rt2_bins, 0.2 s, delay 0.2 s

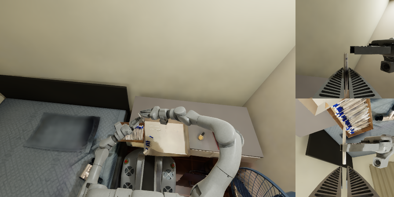R 588 93 308, 29 81 -51, -92 38 7, 11. L 580 97 242, 66 -73 20, -71 -51 49, 9. Camera -45 3 1295, 62 4 -78, 9 -100 1

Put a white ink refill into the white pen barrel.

0 128 127 130 128 128 128 227 128 128 128 128 128 128 249
